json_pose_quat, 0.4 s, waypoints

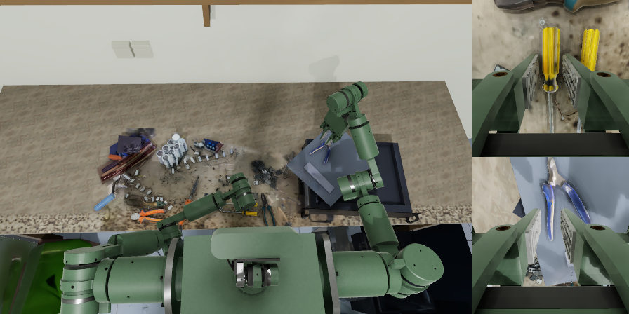R 531 -371 217, 0 0 -100, -85 -52 0, 22. L 308 -46 20, -1 -17 -98, -100 7 0, 27. Camera -2 45 1283, 39 -3 -92, -2 -100 2
{"right": {"position": [0.531, -0.371, 0.217], "rotation": [0.001, 0.872, -0.490, 0.002], "gripper": 0.022}, "left": {"position": [0.308, -0.046, 0.020], "rotation": [0.065, 0.679, -0.729, 0.059], "gripper": 0.027}}

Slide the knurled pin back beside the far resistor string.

{"right": {"gripper": 0.024}, "left": {"position": [0.314, -0.039, 0.057], "rotation": [0.063, 0.662, -0.745, 0.053], "gripper": 0.029}}
